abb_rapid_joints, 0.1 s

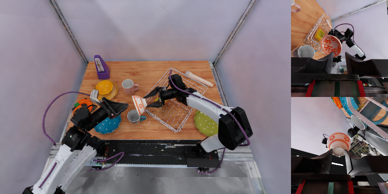R joints 31 88 58 -9 -58 100, 227 19 230, -8 94 -34, -66 -31 -68, 47. L joints -27 21 32 -16 17 -69, 169 130 288, 72 -69 -8, -18 -29 94, 43. Camera -113 11 855, 51 3 -86, 2 -100 -2
T_ROB_R: MoveAbsJ [31.3,87.9,58.4,-9.4,-57.6,99.6], vmax, fine, tool0;
T_ROB_R: g_MoveTo 46.7;
T_ROB_L: MoveAbsJ [-26.6,21.1,32.0,-15.5,17.2,-68.5], vmax, fine, tool0;
T_ROB_L: g_MoveTo 42.8;

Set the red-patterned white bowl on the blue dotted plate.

T_ROB_R: g_MoveTo 1.5;
T_ROB_L: MoveAbsJ [-37.6,26.7,34.7,-14.7,7.5,-68.6], vmax, fine, tool0;
T_ROB_L: g_MoveTo 42.5;
